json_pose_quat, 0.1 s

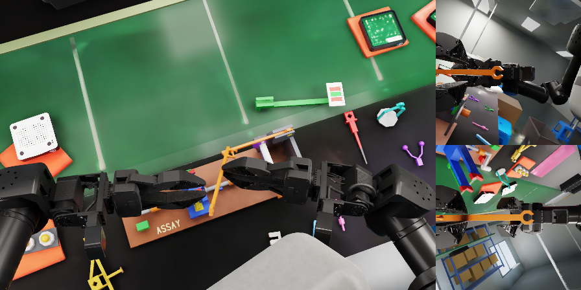R 353 -52 247, 48 87 -11, 45 -14 88, 9. L 332 13 268, -25 -97 -3, -45 14 -88, 27. Camera 153 38 1142, 28 -9 -96, -32 -95 0
{"right": {"position": [0.353, -0.052, 0.247], "rotation": [0.009, 0.353, 0.654, 0.669], "gripper": 0.009}, "left": {"position": [0.332, 0.013, 0.268], "rotation": [0.255, 0.084, -0.711, 0.650], "gripper": 0.027}}

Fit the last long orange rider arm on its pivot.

{"right": {"position": [0.353, -0.051, 0.247], "rotation": [0.009, 0.353, 0.655, 0.668], "gripper": 0.000}, "left": {"position": [0.330, 0.007, 0.268], "rotation": [0.254, 0.083, -0.711, 0.650]}}
